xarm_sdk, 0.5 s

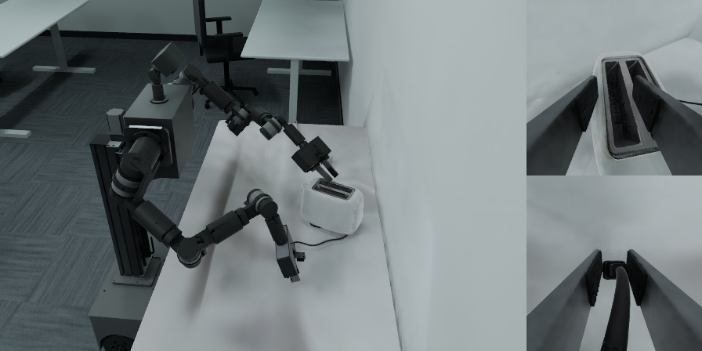R 534 -407 68, 31 4 -95, 13 -99 1, 24. L 653 7 199, 71 -44 -55, -52 -85 2, 37. Camera 543 -1561 1262, -8 82 -56, 99 10 0
right.set_servo_cartesian([534.3, -406.9, 68.2, 179.7, -18.0, 7.7])
right.set_gripper_position(242)
left.set_servo_cartesian([652.5, 7.2, 198.7, 178.2, -56.5, -30.0])
left.set_gripper_position(363)

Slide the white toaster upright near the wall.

right.set_servo_cartesian([534.4, -406.9, 68.3, 179.7, -18.1, 7.7])
right.set_gripper_position(0)
left.set_servo_cartesian([581.9, 75.5, 193.3, 178.8, -56.8, -47.9])
left.set_gripper_position(358)
